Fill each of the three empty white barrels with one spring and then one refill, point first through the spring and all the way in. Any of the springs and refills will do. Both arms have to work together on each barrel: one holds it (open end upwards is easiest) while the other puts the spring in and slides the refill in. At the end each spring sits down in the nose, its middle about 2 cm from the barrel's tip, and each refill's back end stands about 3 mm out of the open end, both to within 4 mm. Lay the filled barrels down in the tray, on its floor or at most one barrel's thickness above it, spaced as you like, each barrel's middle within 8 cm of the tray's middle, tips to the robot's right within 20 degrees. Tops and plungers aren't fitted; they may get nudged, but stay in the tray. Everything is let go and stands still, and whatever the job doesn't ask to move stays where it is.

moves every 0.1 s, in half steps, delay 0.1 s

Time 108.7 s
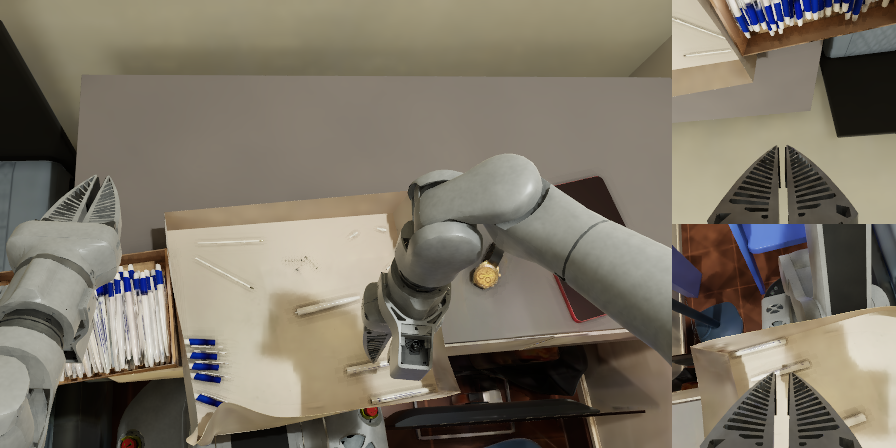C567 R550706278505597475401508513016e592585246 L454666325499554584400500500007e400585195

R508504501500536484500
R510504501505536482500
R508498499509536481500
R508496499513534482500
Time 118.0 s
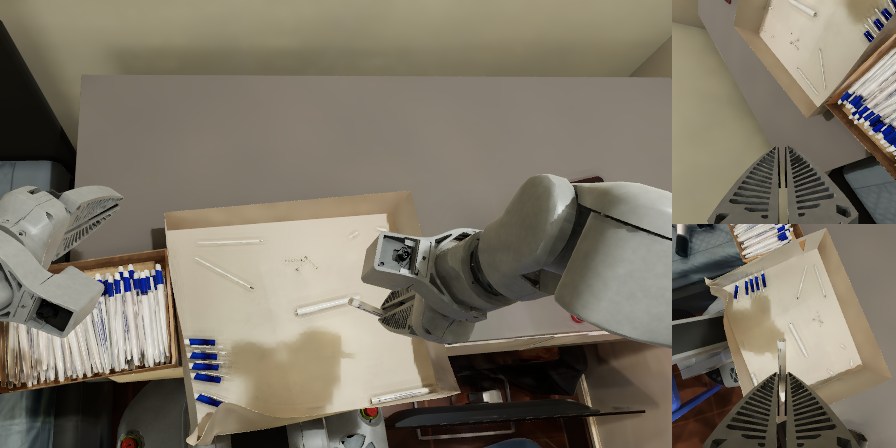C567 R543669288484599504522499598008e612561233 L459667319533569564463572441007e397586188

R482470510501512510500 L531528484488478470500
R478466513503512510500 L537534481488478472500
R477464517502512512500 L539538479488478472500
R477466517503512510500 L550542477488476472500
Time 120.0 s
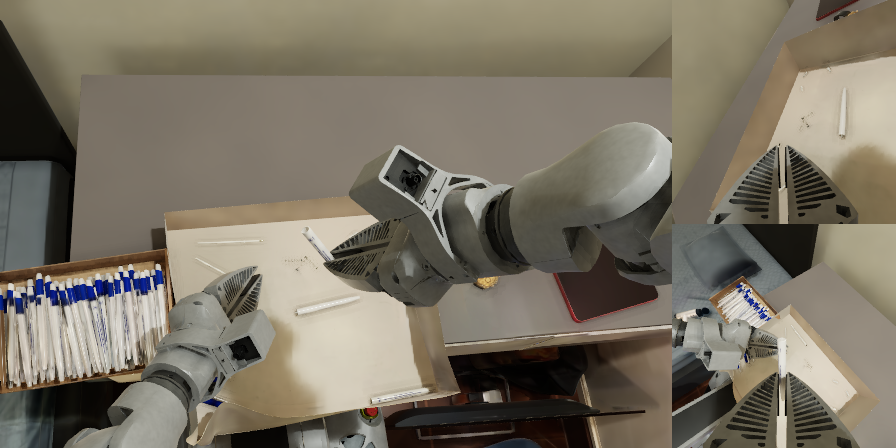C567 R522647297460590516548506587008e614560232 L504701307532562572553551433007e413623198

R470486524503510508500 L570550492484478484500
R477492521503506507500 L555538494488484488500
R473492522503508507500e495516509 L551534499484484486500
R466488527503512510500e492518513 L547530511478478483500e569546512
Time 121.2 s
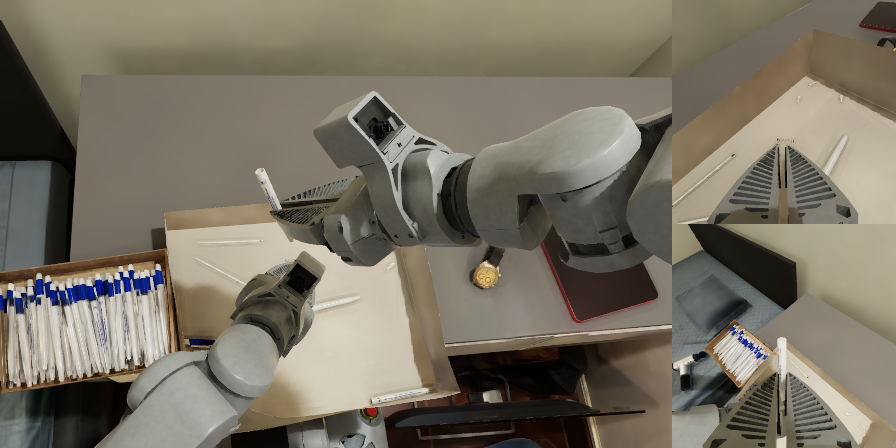C567 R507641308450582526561512578008e611564235 L521712314528577557583510446007e439636209

R488502512501504504500 L499504508489494492500e501476520
R490502513501504504500 L497502510491494495500e499472522
R492502513502504502500 L489498517494494497500
R495502509 L492502511496496497500
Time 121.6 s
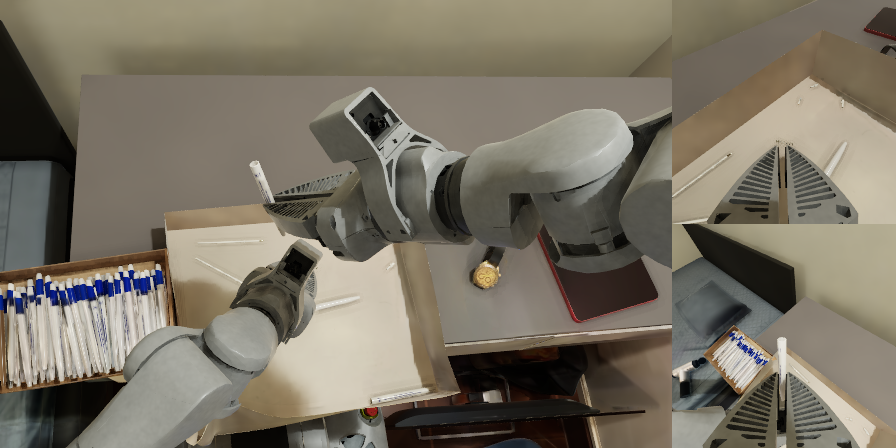C567 R506641309448581528562514577008e611565235 L520713315529580553586503449007e440633211

R495502507502504502500 L501506504497498495500
R497502508e504512503 L501506504497496493500
R499502506 L501502504
R504508503 Le497492506
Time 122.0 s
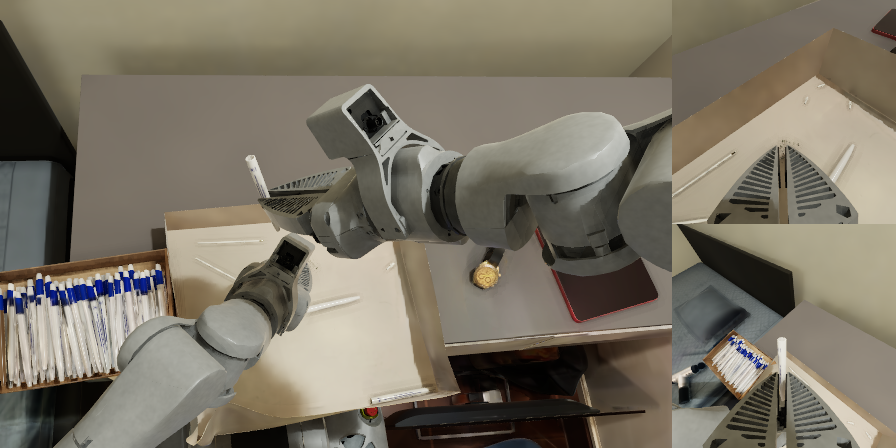C567 R504641310447580529563514576008e611566236 L520714316530580553587500451007e440632212

R505506505 L504500499e497492506
R505504505 L493498505
R505504505 L493500503
R503504505 L493500503
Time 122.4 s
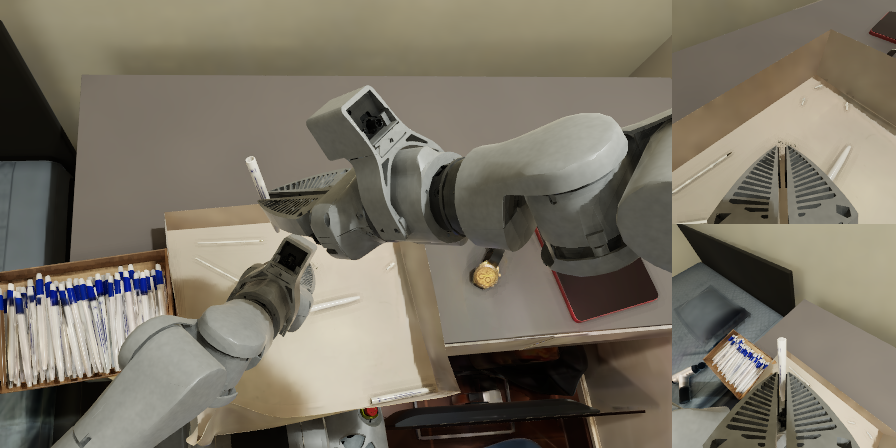C567 R505641310448580529563514576008e611566236 L521714315531580552587499450007e440631213

R502502502 L495500503
hold
hold
hold
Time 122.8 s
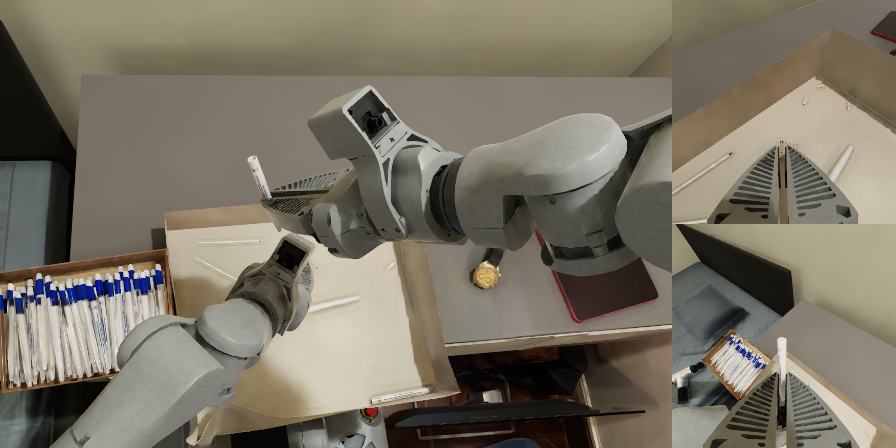C567 R505641311448580529563514576008e611567236 L520714316530580552587500451007e440631213

hold
L503504507
L506508511
L509506509
L509506507
L509508505
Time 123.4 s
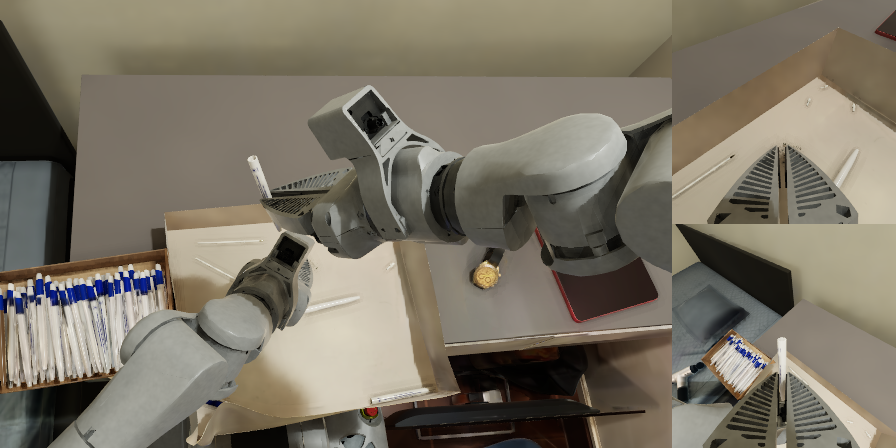C567 R505641311448580529563514576008e611567236 L520716318530580552587500451007e441630214

L510504501
L508502499e503490508
L506504499e501490508
L497504504
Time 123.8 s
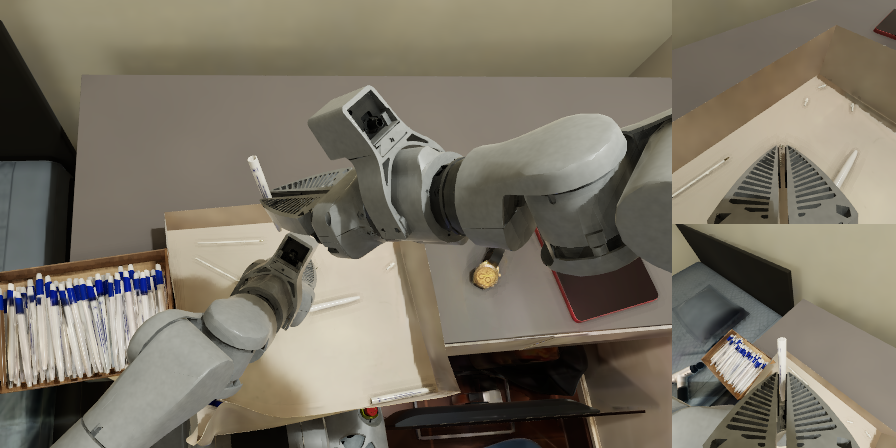C567 R505641311448580529563514576008e611567236 L521717318530580552587500451007e441629215

L500504500
L502504498
L502504498
L503504496
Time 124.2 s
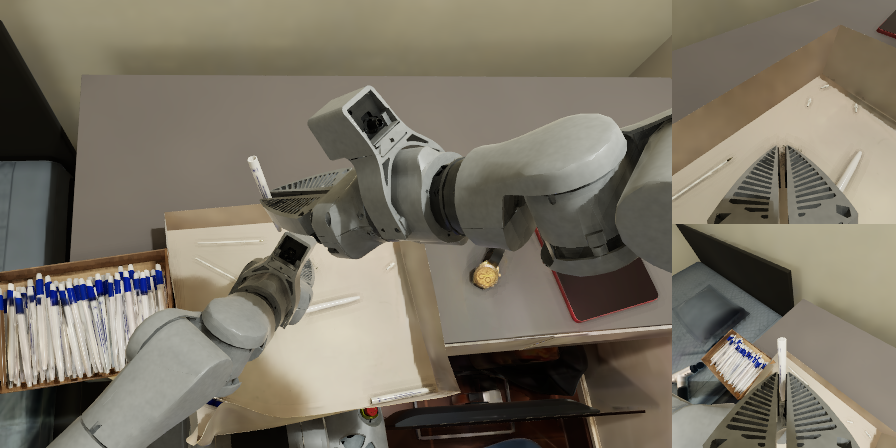C567 R505641311448580529563514576008e611567236 L521717319530580553587500451007e441629215

L505504497
L503504496
L503504496
L503504496
L503506496
L502504498
L500504498
hold
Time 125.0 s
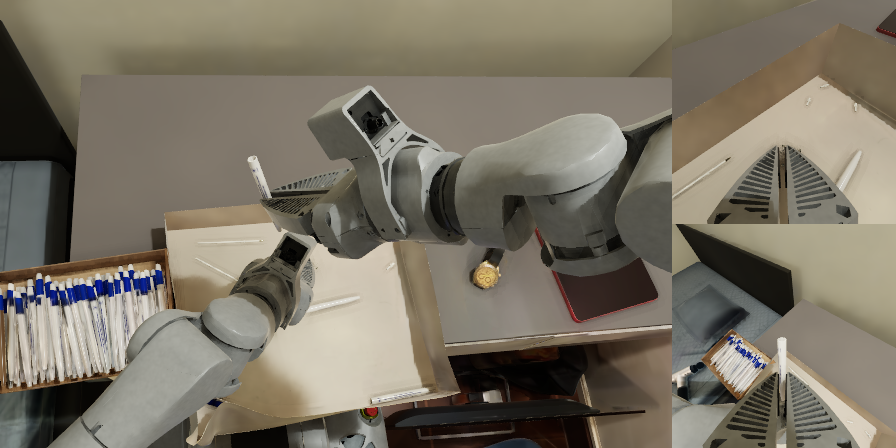C567 R505641311448580529563514576008e611567236 L521718319530580552587500451007e441629215

hold
L502502498500502502495
L502502500500502502495
L500500500
L500502500
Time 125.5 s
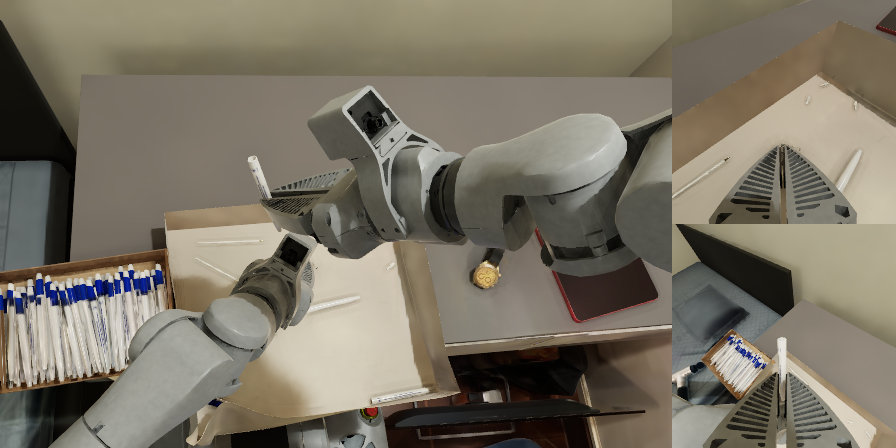C567 R505641311448580529563514576008e611567236 L521718318530580552587500450003e442629215

hold
L500502500500500500509
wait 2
L500500498
L498498498
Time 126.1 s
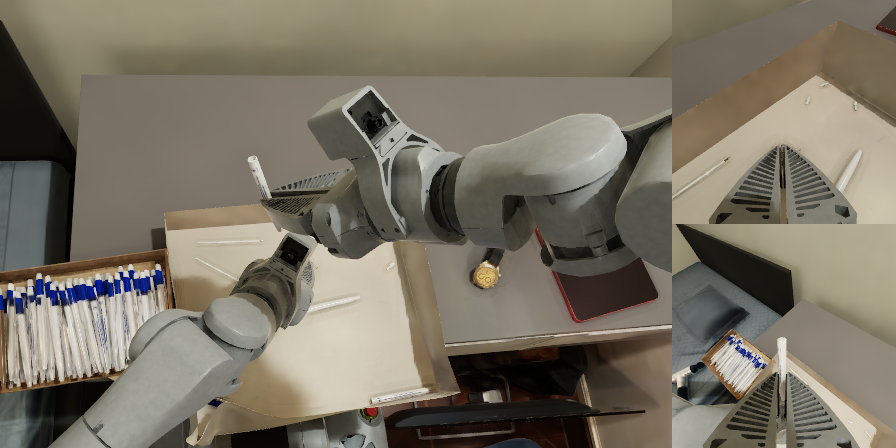C567 R505641311448580529563514576008e611567236 L521718318530580552587500450003e441629215

L497496495
L495496493
L493494493
L491494491
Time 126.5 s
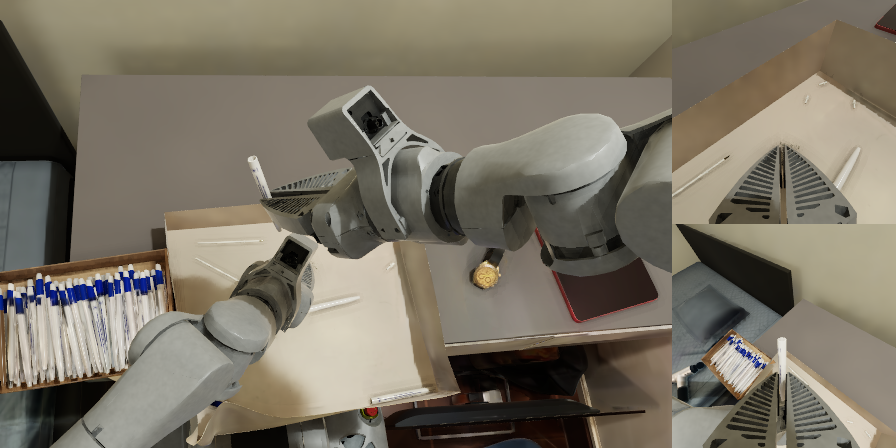C567 R505641311448580529563514576008e611567236 L521718317530580552586501450003e441629214

L491490493
L493488493
L495480495
L496474497
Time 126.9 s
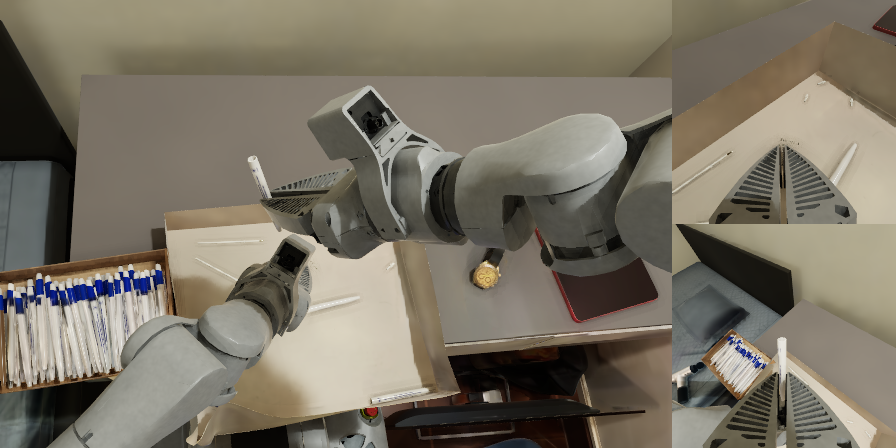C567 R505641311448580529563514576008e611567236 L520716316530580552586500450003e439630214

L496482499
L498492502
L497494504
L498494502
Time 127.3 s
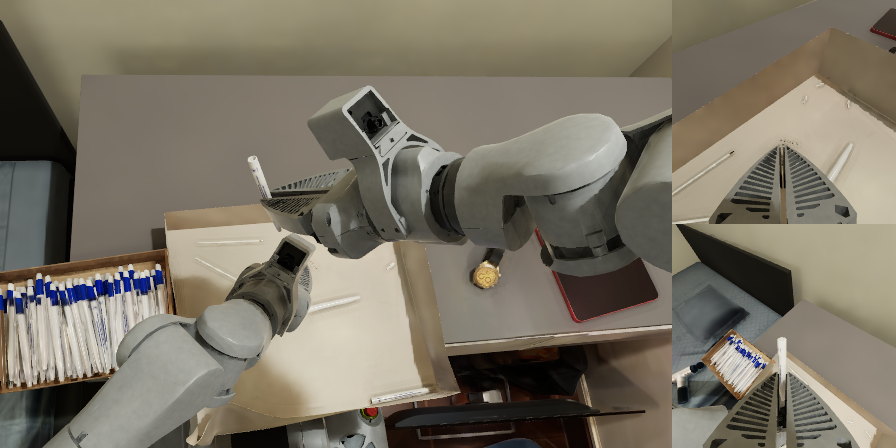C567 R505641311448580529563514576008e611567236 L520714315530580552586500450003e439629213

L498494502
L498494502
L498496502
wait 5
L500496500
L500490500
